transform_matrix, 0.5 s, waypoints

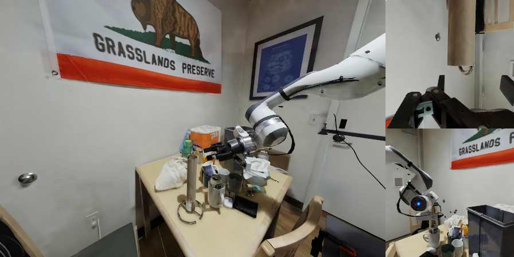R 594 233 310, 54 80 -26, -83 56 1, 75. Camera 259 574 533, 77 -60 -21, -62 -79 1
matrix: -0.156 -0.825 0.543 0.594 -0.211 0.565 0.798 0.233 -0.965 0.009 -0.262 0.310; gripper: 0.075

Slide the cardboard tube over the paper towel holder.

matrix: -0.151 -0.828 0.539 0.595 -0.208 0.560 0.802 0.232 -0.966 0.009 -0.257 0.310
